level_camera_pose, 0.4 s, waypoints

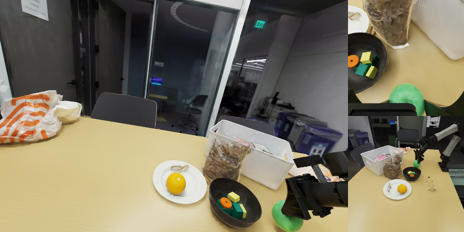R 437 357 317, -24 75 62, 93 0 36, 63. Camera 451, 6 33 94, 99 -17 0
R609589329476575562593500536063

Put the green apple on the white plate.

R599563332472572563591500542022
